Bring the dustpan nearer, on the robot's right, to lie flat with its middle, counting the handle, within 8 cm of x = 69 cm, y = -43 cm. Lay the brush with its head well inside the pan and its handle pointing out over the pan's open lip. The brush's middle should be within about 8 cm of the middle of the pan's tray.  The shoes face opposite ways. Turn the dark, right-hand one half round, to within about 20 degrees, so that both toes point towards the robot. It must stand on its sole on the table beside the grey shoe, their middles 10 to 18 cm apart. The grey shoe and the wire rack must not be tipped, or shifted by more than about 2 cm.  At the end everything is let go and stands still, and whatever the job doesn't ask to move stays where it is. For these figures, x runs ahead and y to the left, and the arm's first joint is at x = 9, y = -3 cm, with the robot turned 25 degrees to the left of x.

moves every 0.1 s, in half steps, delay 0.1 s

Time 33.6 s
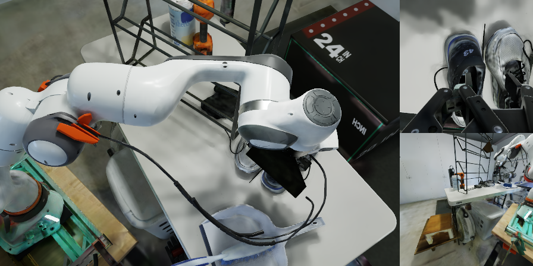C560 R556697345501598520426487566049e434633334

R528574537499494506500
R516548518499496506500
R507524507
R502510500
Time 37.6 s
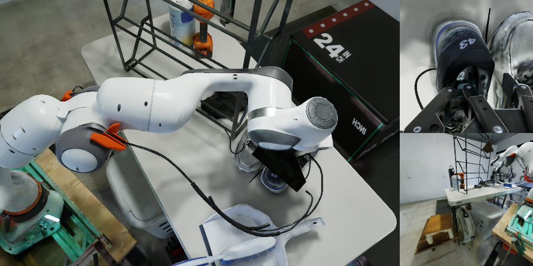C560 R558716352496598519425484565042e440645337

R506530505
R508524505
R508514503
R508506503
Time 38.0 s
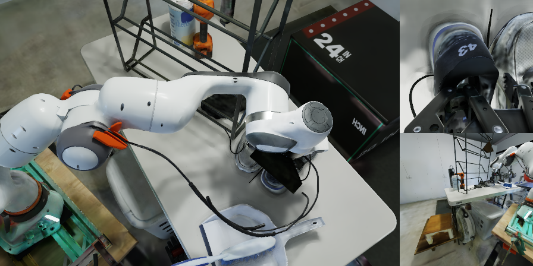C560 R558720353496598519426484565042e440645338

R510504503
R508502503
R508502503
R508502503
R508502503
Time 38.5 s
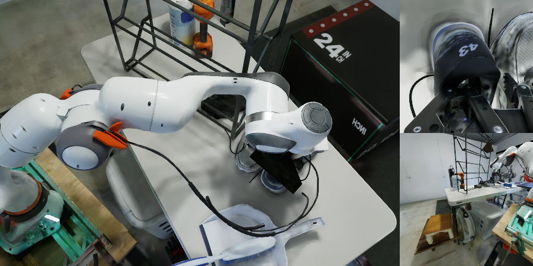C560 R558720353497598519425485565042e440645338

R504502502
hold
hold
hold
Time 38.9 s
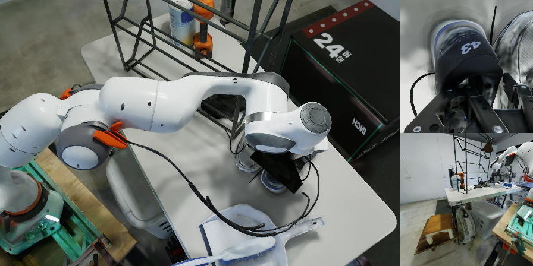C560 R559720353498598519425486564042e440645338

hold
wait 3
R500498498502500500460
R500498498500500500460
R500500498500500500461
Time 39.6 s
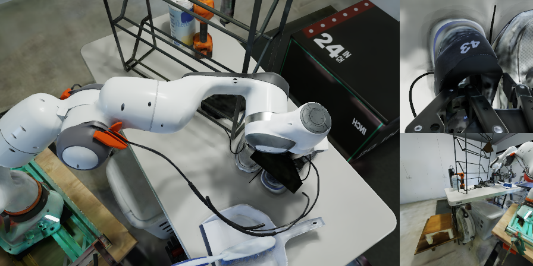C560 R559720353498598520425486564034e440645338

R500500500500500500471
R500500500500500500480
R502502498500500500483
R502502498500500500484
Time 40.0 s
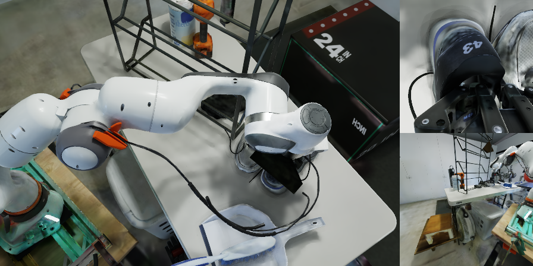C560 R559720353498598520425485564016e440644338

R502502498500500500485
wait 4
R499474486
R495448475
R493406453496512500490
R488366438494522499490
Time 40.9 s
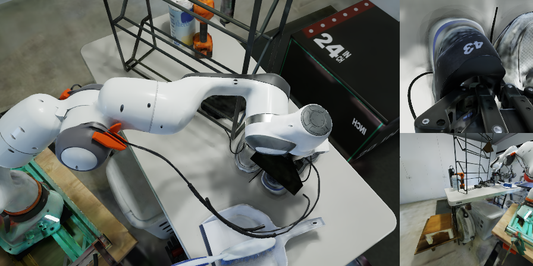C560 R559718351499598520425485565016e439642337

R489358434490542499490
R489364436486556499490
R491394449486566501490
R490422459488570503490
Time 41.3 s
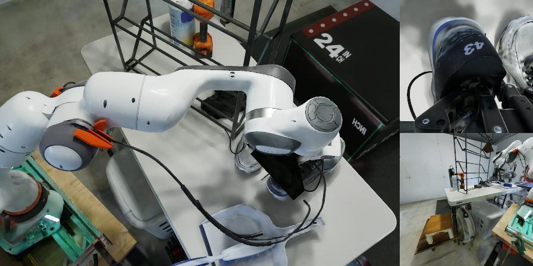C560 R560701341505598517439489579016e437637335

R491444471491572505490
R493456475493574505490
R496460479497574506490
R498460484500574504490
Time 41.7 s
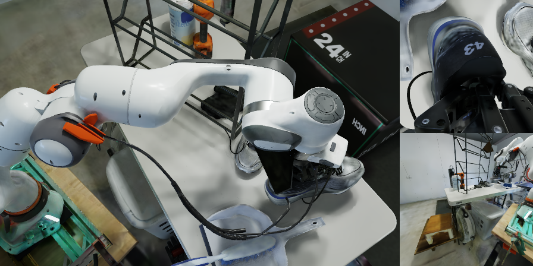C560 R561694335509599512476491597016e435634335

R501460488502574504490
R505460494504576502490
R508462501508576503490
R510462505510574501490
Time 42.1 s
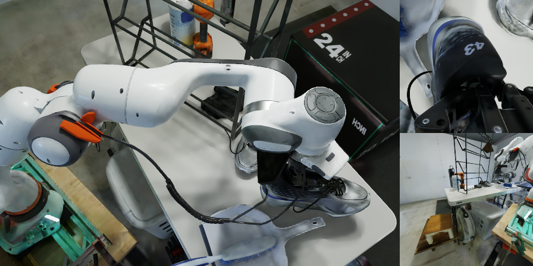C560 R561692331511599510513488598015e435634334

R512464505510574501490
R513466507510574501490
R517468510512574501490
R519468512512572501490
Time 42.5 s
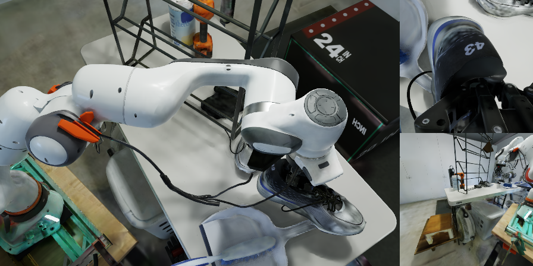C560 R562689331513598513549483586015e434633334

R523470514512572501490
R525472515512572501490
R528476517514572501490
R530478519514572501490
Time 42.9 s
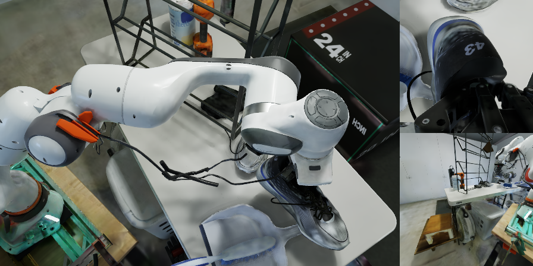C560 R564687331516597516576478561015e435633334

R534478520516572500490
R534478522516572500490
R534480524518572500490
R533480528518572500490
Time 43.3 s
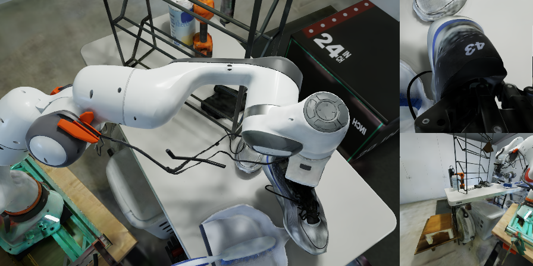C560 R567686333520596519591475532015e435634334

R533482532520572500490
R533486532522570500490
R533492534524570501490
R531498531526570501490
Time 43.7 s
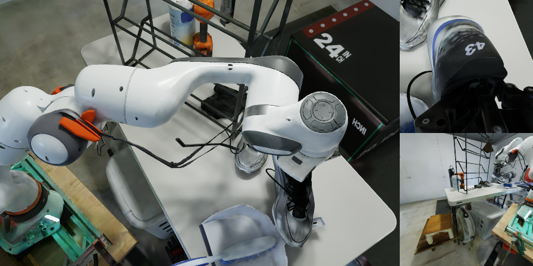C560 R572685336527594522596474491015e435635335

R531506533528568499490
R532514536530568497490
R530520535531560495490
R526524535531554495490
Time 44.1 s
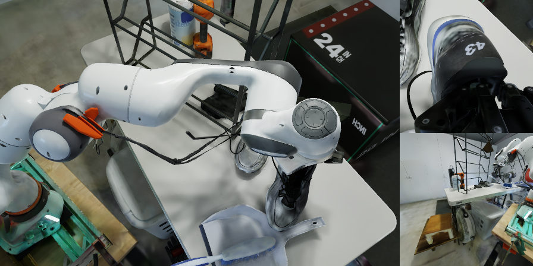C560 R577688339536590525587477456015e435635337

R519518530526542497490
R513510526523532496490
R508496521514520498490
R502488518508512499490
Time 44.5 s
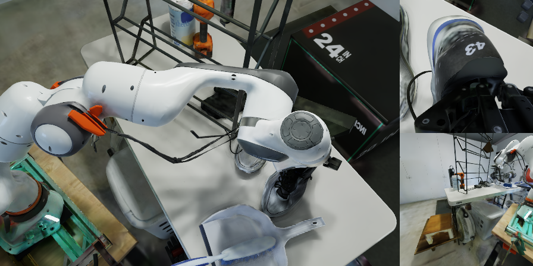C560 R580693341542587527578481441015e434635339

R500482520506506499490
R500480520504504498490
R500480520
R500480520
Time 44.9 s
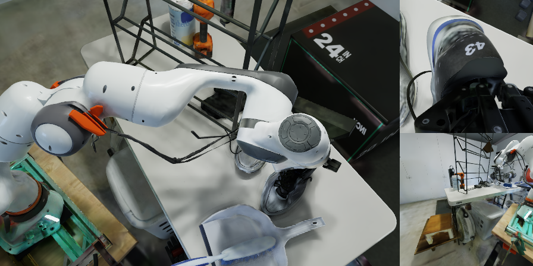C560 R581693341543586527576482438016e434635340

R498482518
R497484512
R498490504
R496496498
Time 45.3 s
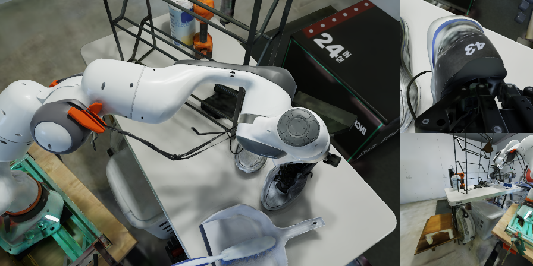C560 R581690344544585528576482437016e434634341

R496502496
R496504498
R498504500
hold
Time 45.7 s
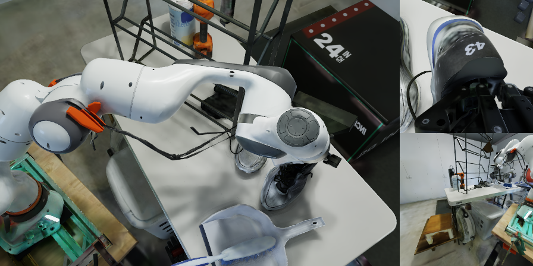C560 R580691343544586528575482437016e434634341

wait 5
R500510500
R500522500
R500534500
R502540500
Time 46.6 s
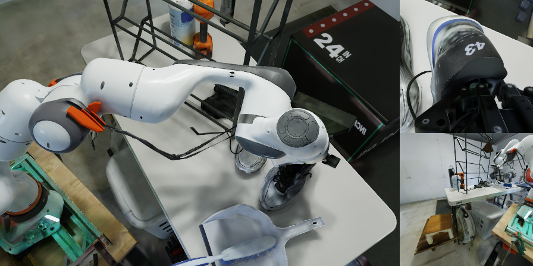C560 R580692343543586528576483437016e434634341

R512552505
R521564512
R530572519
R538578522
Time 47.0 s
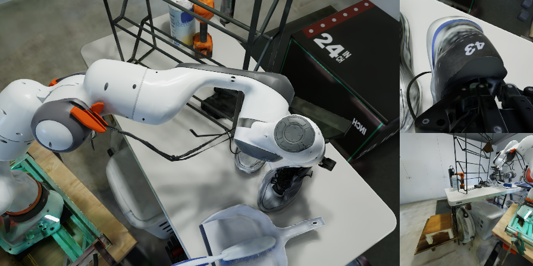C560 R580698345543585529575484436016e434635342

R542588521
R544598517
R545606513
R544612507
